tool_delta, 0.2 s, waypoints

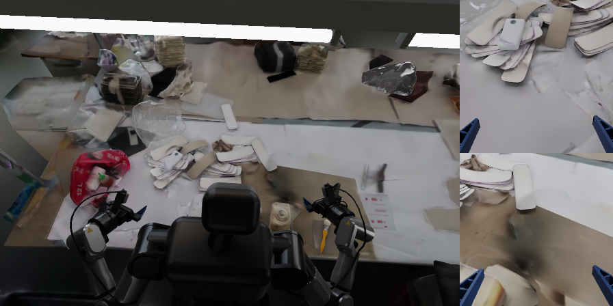R 414 1101 506, -25 59 77, 94 -3 34, 101. L -423 1103 466, 34 57 75, 91 1 -42, 101. Camera 1362, 1 83 56, 100 -1 0

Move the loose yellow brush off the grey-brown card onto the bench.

R492501500498499502460
